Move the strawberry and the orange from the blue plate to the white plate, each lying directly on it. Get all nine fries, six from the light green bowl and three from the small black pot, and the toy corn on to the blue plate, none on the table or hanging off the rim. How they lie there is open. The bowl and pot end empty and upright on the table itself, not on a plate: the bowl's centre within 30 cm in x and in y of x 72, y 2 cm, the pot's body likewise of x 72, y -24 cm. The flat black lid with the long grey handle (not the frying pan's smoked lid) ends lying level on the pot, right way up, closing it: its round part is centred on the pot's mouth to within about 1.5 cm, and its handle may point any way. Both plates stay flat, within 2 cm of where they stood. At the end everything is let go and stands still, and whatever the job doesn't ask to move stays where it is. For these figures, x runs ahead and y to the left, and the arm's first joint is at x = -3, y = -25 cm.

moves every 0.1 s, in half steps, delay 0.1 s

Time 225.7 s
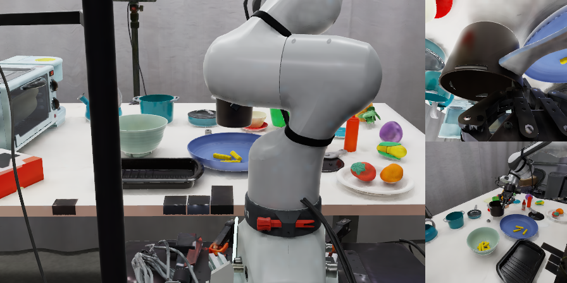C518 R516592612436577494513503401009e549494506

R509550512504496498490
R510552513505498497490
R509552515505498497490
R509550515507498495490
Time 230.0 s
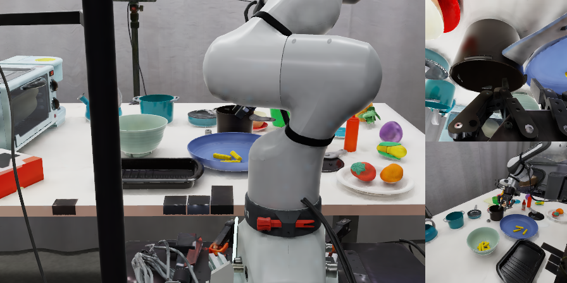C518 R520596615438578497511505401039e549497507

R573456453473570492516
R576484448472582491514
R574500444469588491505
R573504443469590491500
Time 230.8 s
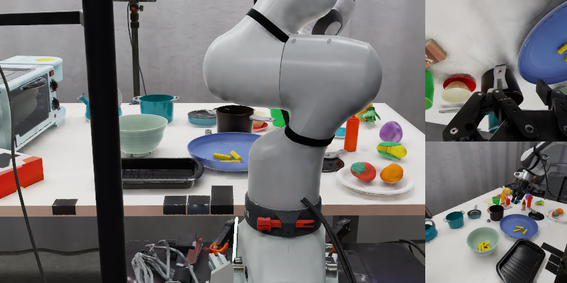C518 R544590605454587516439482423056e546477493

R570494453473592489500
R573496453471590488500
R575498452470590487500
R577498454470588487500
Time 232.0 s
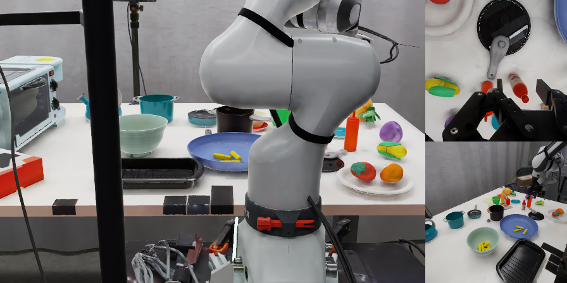C518 R579590586495600509413492549056e538469485

R536578490482538494500
R520558503488520496500
R512536514494512495500
R511516519497506495500
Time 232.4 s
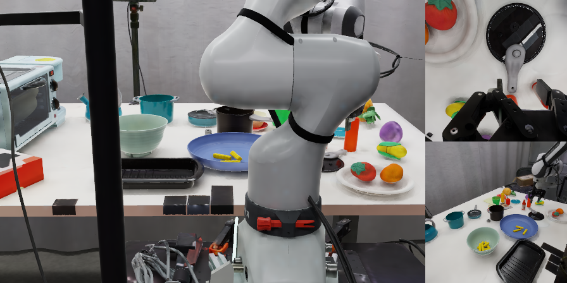C518 R583599581498600501425498566056e538472490

R510506520498504496500
R511502519
R512504517
R510506513
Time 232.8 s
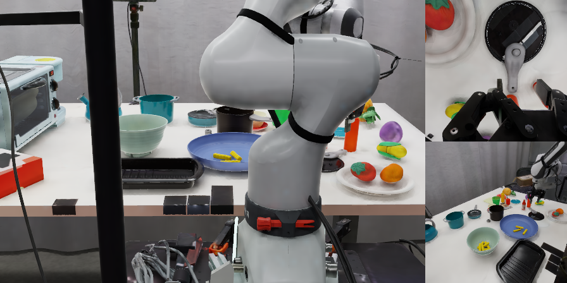C518 R583600582499600501426499567056e537473491

R505508507
R500506503
hold
hold
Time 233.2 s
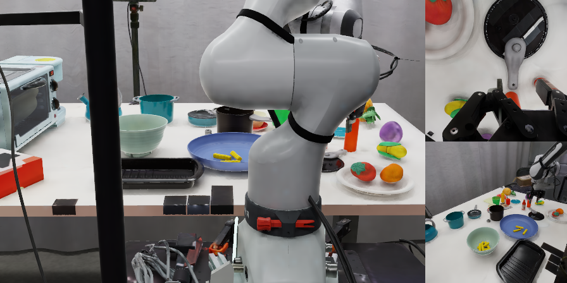C518 R585601584500600500426500568056e537475493

R498496496
R498496496
R498496496
R498498496
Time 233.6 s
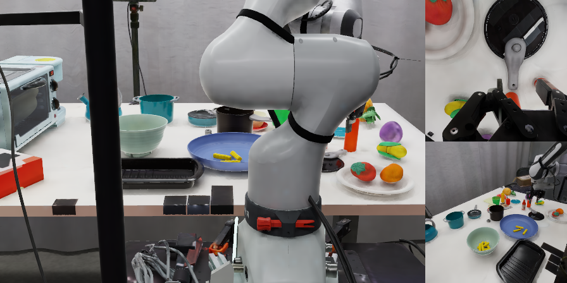C518 R585601584500600499426501568056e537475493

R498498496
R498498496
R498498496
R498498496
R497522495
R495546493
R495574493
R496596499
R498594506
R500582510507500501500
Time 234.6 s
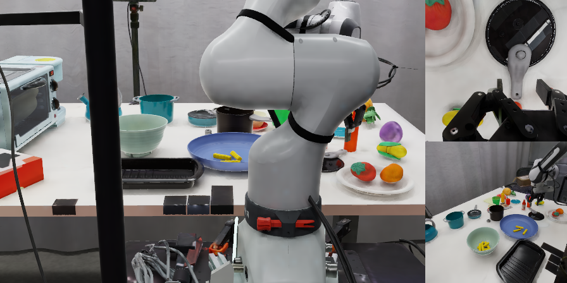C518 R584608581501600497426503567056e537477495

R501560511507500501500
R502540514508500503500
R502524514508500503500
R502516517508500503500
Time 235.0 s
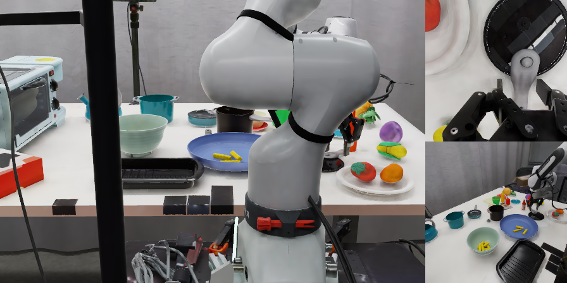C518 R584616581502600496426504568056e537481499

R502512517509500502500
R501512518509500502500
R501512518509500502500
R499512517508500503500
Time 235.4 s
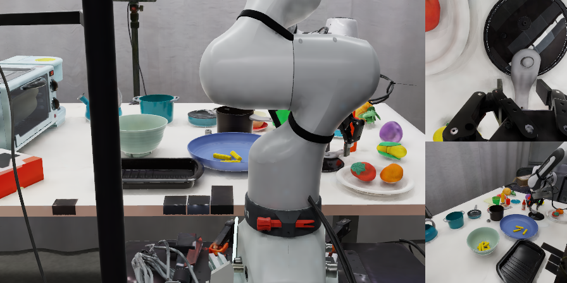C518 R584617581501600496427503568056e538481499

R500512513506498502500
R504510508
R503506505
R502502504
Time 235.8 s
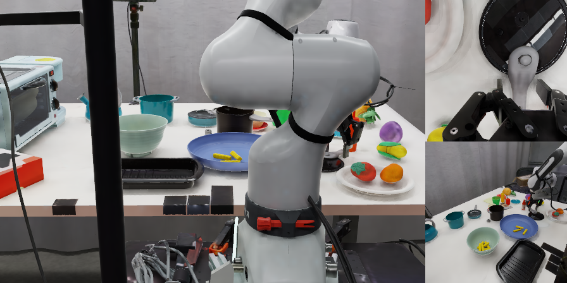C518 R584618582501600499427501568056e538482500

hold
R499498504
hold
hold
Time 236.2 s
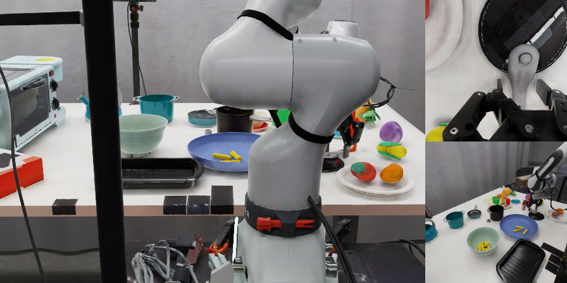C518 R584618583500600500426500568056e538482500

hold
hold
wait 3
R500498497499500502460
R500498497499500502460
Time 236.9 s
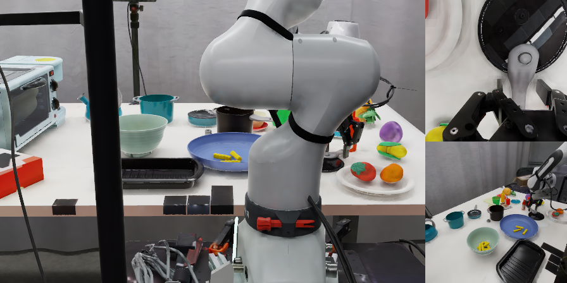C518 R584618583501600500426501567054e538482500

R500498497499500502460
R498498499499500502460
R498500499499500502465
R497500498499500502466
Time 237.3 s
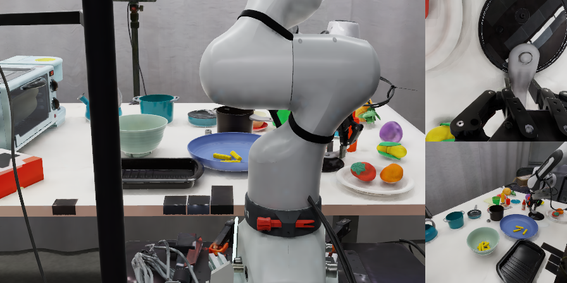C518 R584618583500600500426500568033e538482500

R498500499500500500466
R498500499500500500466
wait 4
R498474499
R498448499
R495396503500502500490
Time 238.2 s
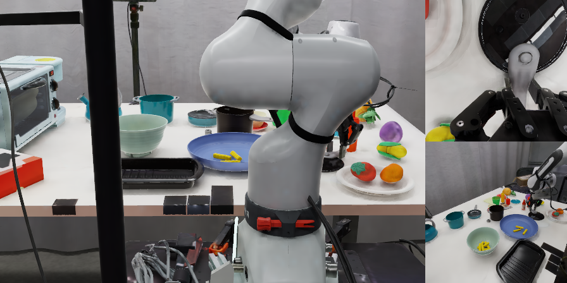C518 R584618583500600500426500568033e538482499

R491350505500504500490
R478322516498510499490
R466312521500518497490
R442332541497528498490
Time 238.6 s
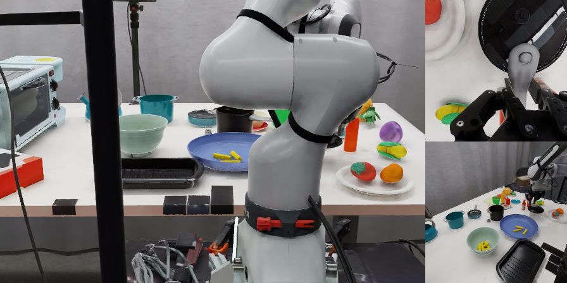C518 R582600587497600501427498569033e537476494

R426358556495536496490
R411404578494544495490
R402440596492550494490
R400480607493554492490
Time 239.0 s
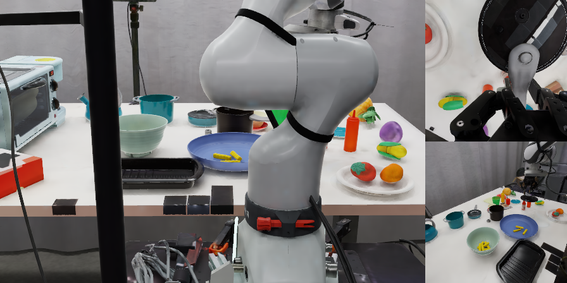C518 R568578596494600501439496579033e533472490

R401510620493556492490
R400538627494558495490
R396552632495558496490
R404566628495556496490
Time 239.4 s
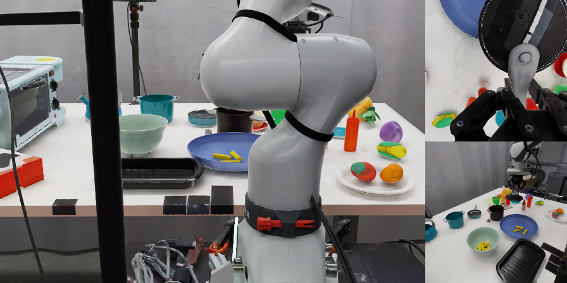C518 R551577611494600500461498592033e527480498

R411572623495552496490
R442572594497538495490
R468568567499526494490
R493546541499516494490
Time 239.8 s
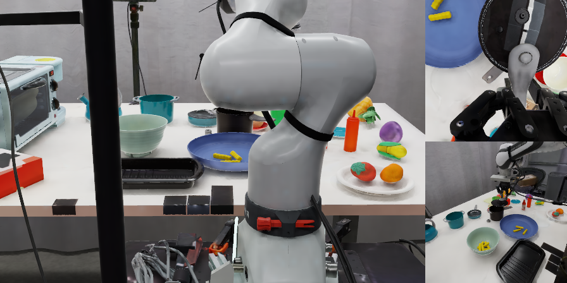C518 R537587625494600499481500598033e524495509

R503520525501512496490
R508500519502510497490
R507490513501508498490
R505490509501508498490
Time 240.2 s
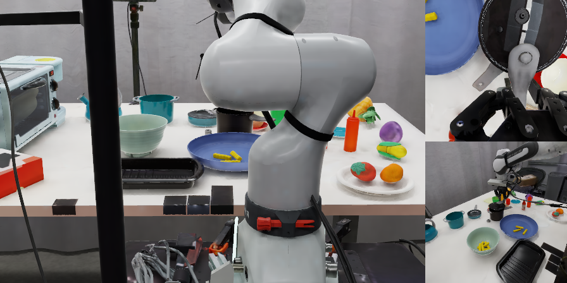C518 R536592628495600499484501599033e524501512

R505494507500508497490
R503500505500506497490
R502504504
R503504502
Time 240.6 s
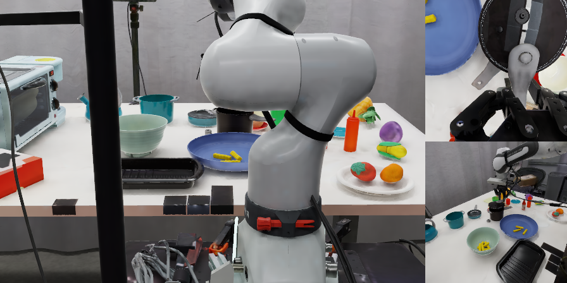C518 R536591629494600499487500599033e524502512

R504504501
hold
hold
hold
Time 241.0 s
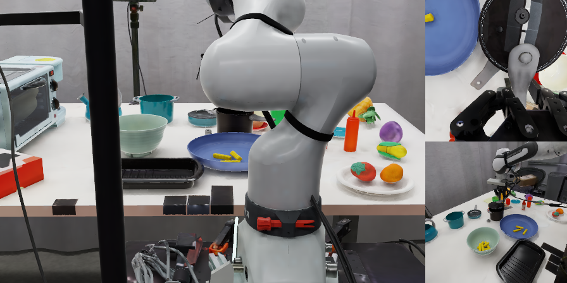C518 R537591629495600499487500599033e524503513

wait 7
R498514496
R495530496
R495542496
R495550496
R497540500
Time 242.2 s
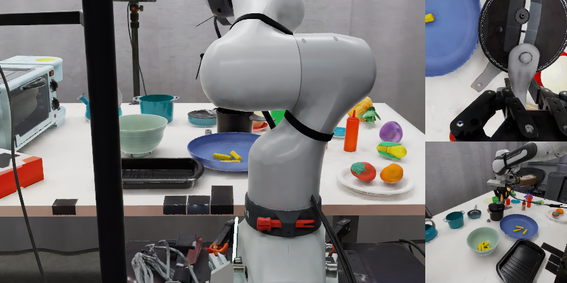C518 R536594629496600498487502599033e524504513

R499526504
R499512507
R498504509
R499504507
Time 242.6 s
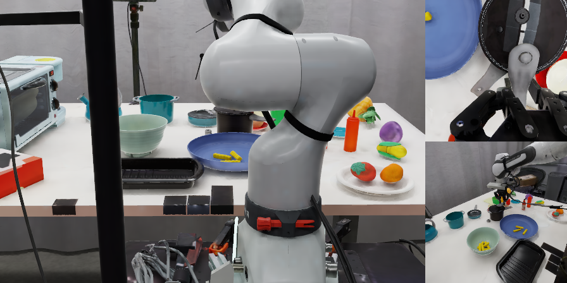C518 R536598628496600497487503599033e523505514

R496504505
R496504502
R494504498
R495502496
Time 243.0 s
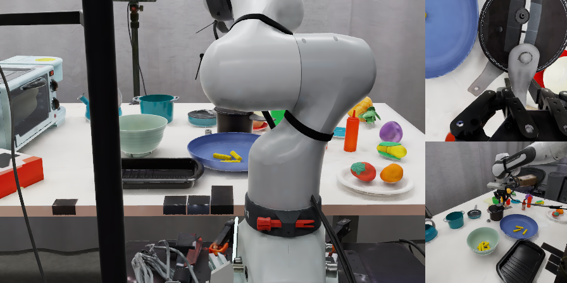C518 R536598629497600499487501599033e523505514

R495502496
R495502496
R495502496
R495502496
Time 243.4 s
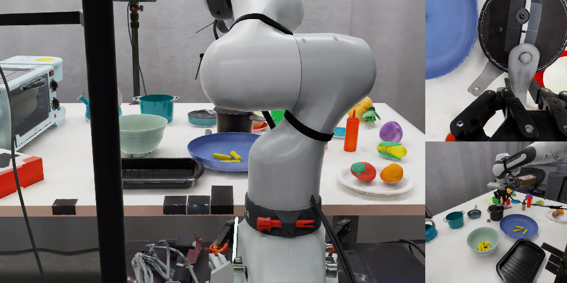C518 R536598629496600499487500599033e523504513

R495502496
R497502498
hold
hold
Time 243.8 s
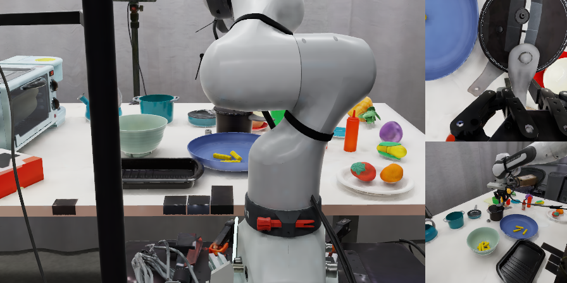C518 R536598629496600499487500599033e523504513

hold
R501502498500500500518
R501502498500500500518
R501502498500500500518
R502498501500500500512
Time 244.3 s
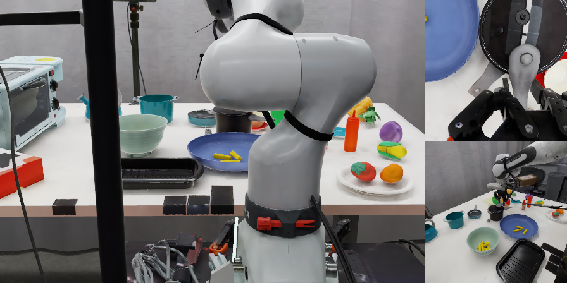C518 R535598629495600499487500599039e523504513

R507490508
R507488508
R507488508
R507490508
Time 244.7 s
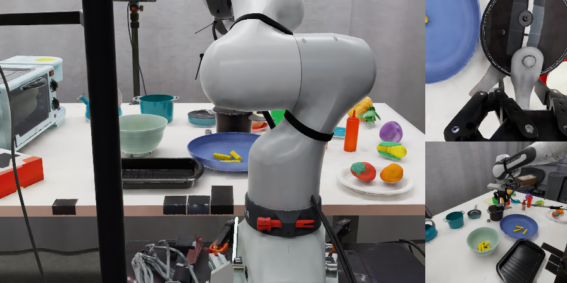C518 R535599628495600498488501599051e523504513

R506492505
R505496504
hold
hold
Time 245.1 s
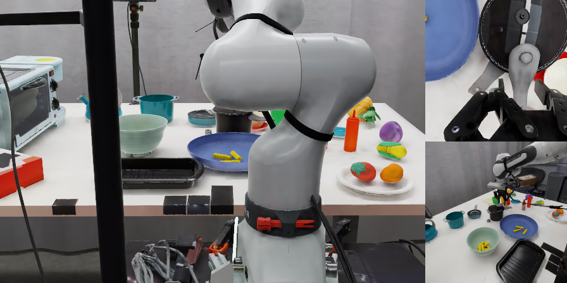C518 R536598629495600499488500599051e523504513

R497476498
R494450495499498502500
R453436466498486516500
R413432432495474529500
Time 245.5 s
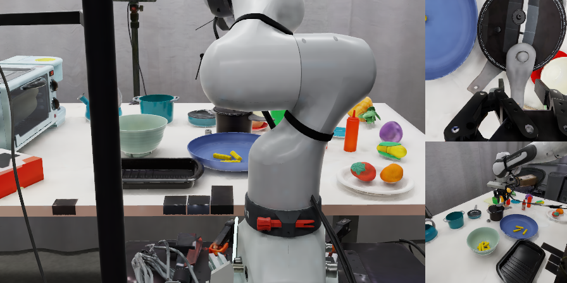C518 R535595630495600500487499599051e523502512

R375450400493462541493
R354468375491458547493
R347484362490454551495
R346492353491454554500
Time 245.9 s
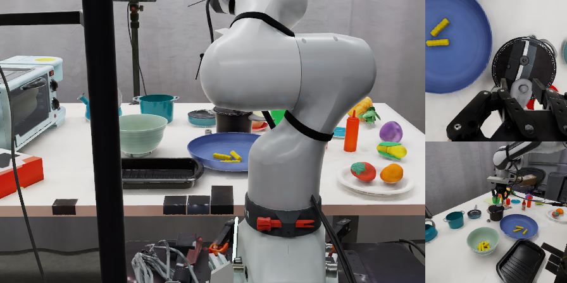C518 R522588624480598498472496596044e523494508

R351492353491454554500
R356490354492454552500
R359488356493454551500
R359486359493454551500
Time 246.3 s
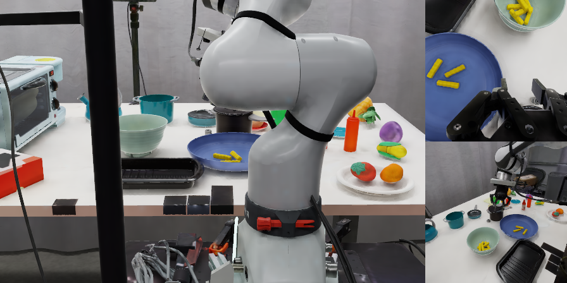C518 R496587605453587486450487585044e523485502

R361488363495456549500
R367488368493458548500
R397490391495466539500
R426492414495474529500
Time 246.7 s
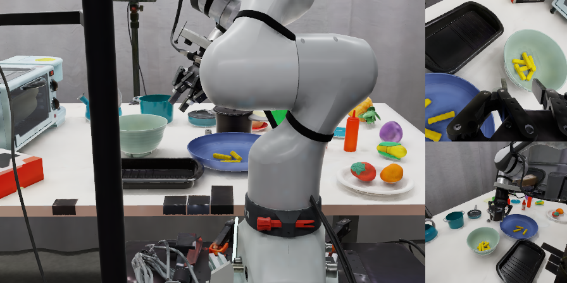C518 R474585588438573472436474572044e523482500

R462494442495486516500
R485494460495494509500
R499494472495498503500
R503496477
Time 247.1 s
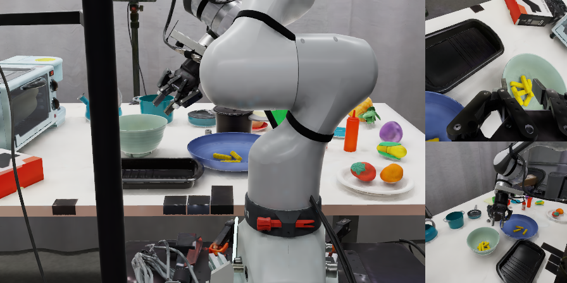C518 R467585582434567466433468567044e523482500

R503496477
R500496477
R500498480
R500498484
